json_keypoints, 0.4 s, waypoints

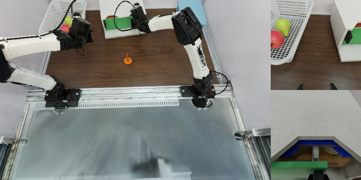R 513 -54 83, 85 13 -51, 15 -99 0, 10. L 317 255 171, 85 12 -51, 13 -99 -2, 30. Camera -291 -23 746, 39 -1 -92, -3 -100 0
{"right": {"points": [410.5, -69.6, 143.7, 510.5, -39.4, 82.8, 515.0, -69.1, 82.8]}, "left": {"points": [215.0, 240.4, 232.3, 320.4, 230.3, 170.7, 313.8, 280.0, 171.6]}}

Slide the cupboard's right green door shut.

{"right": {"points": [413.4, -117.5, 142.2, 513.1, -90.5, 79.8, 516.8, -115.2, 80.0]}, "left": {"points": [215.0, 240.6, 232.3, 320.5, 230.4, 170.7, 313.9, 280.3, 171.6]}}
